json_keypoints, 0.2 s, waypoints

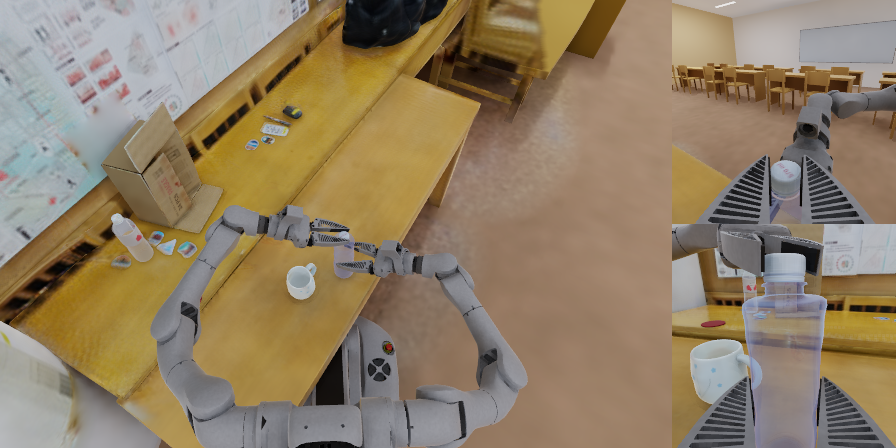R 563 -61 111, 32 91 -26, 94 -33 0, 72. L 562 -61 234, -2 -97 -26, -100 2 -1, 33. Camera -131 -22 1304, 57 -1 -82, -3 -100 -1
{"right": {"points": [524.1, -169.7, 142.2, 519.4, -45.1, 111.1, 606.3, -75.9, 111.1]}, "left": {"points": [564.2, 54.9, 265.3, 535.0, -60.3, 233.8, 588.4, -61.5, 234.2]}}

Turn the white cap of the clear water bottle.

{"right": {"points": [522.8, -169.3, 142.8, 530.5, -48.8, 111.7, 594.1, -71.9, 111.6]}, "left": {"points": [560.3, 54.9, 265.4, 544.5, -61.0, 233.9, 578.5, -60.8, 234.1]}}
